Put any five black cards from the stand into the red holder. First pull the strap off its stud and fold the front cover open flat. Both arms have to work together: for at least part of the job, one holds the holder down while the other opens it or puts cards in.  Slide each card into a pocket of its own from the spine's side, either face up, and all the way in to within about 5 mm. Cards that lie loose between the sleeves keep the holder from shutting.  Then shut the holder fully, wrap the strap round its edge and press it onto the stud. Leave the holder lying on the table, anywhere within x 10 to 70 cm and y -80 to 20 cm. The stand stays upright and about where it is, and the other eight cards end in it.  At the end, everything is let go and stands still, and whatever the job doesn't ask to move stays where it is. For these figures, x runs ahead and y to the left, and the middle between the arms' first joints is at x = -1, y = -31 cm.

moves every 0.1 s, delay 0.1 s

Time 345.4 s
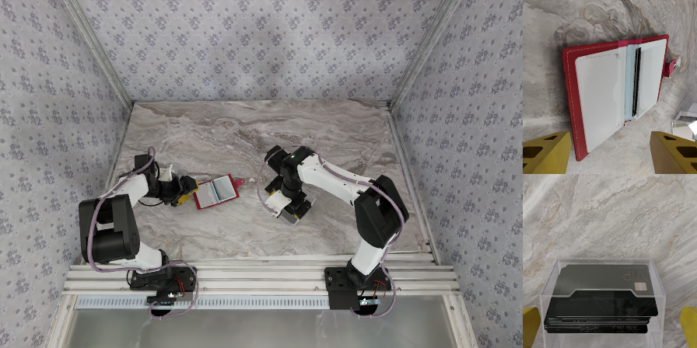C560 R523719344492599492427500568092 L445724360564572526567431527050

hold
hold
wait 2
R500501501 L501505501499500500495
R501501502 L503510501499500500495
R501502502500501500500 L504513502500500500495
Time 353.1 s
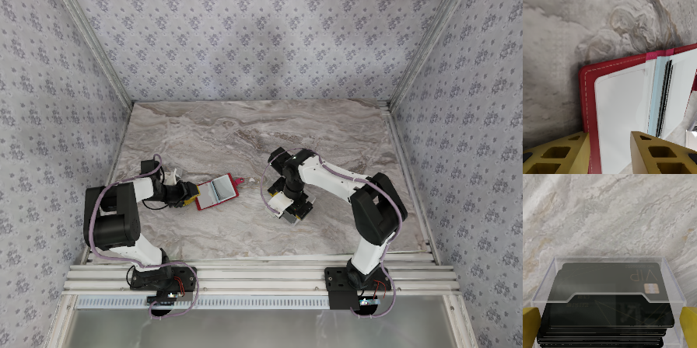C560 R525724346492599491428500569092 L446733361564572527567430526024

L500508494
L500508494
L500508494
L500508494
L500508494
L500508494
L500508494
L500508494
L500508494
L500508494
L500508494
L499508494497500501500
L499508494497499501500
L499508494497499501500
L499508494497500501500
R500501500 L499508494497500501500
L499508494497500501500
L499508494497500501500
L499508494497500501500
L499508494497500501500
L499508494497500501500
L499508494497500501500
L499508494497500501500
L499508494497500502500
L499508494497500502500
L499508494497500502500
L499508494497500502500
L499508494497500502500
L499508494497500502500
R500500500500500500495 L499508494497500502500
R500500500500500500495 L499508494497500502500
R500500500500500500495 L499508494497500502500
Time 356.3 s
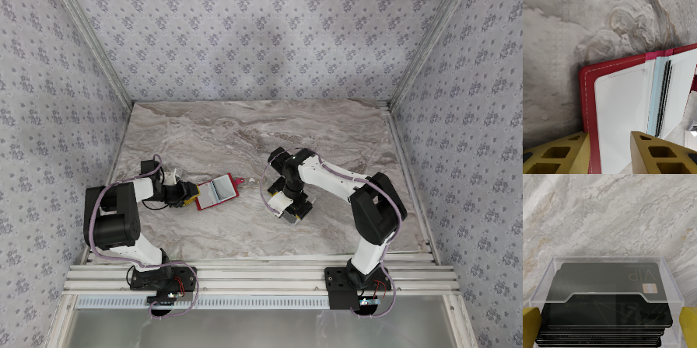C560 R525724346492599491428500569089 L446733361565571527566430526024

R499500500500500500495 L499508494497500502500
R499500500500500500495 L499508494497500502500
R500500500500500500495 L499508494497500502500
L499508494497500502500
L499508494497500502500
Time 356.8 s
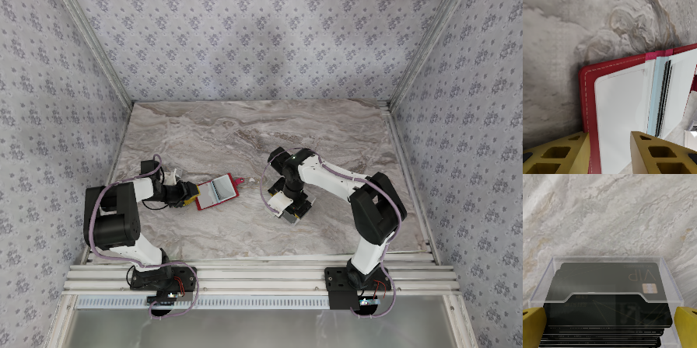C560 R524724346492599491428500569084 L446733361565571527566430526024

R500500500500500500508 L499508494497500502500
L499508494497500502500
L499508494497500502500
L499508494497500502500
L499508494497500502500
L499508494497500502500
L499508494497500502500
L499508494497500502500
L499508494497500502500
R501498500 L499508494497500502500
R501496501 L499508494497500502500
R503493501 L499508494497500502500
R504490501 L499508494497500502500
